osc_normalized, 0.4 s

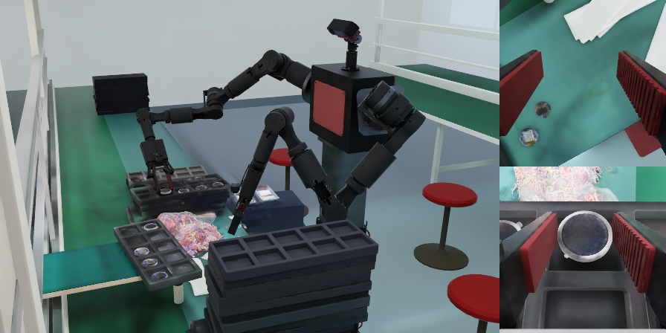R 578 -320 146, -9 70 -71, 99 13 0, 44. L 482 293 245, 29 -17 -94, -50 -86 0, 61. Camera 938 1675 970, -32 -88 -34, -94 34 0

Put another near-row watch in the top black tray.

[0.008, 0.005, -0.014, 0.000, 0.000, 0.000, 0.11, 0.000, 0.000, 0.000, 0.000, 0.000, 0.000, -0.44]
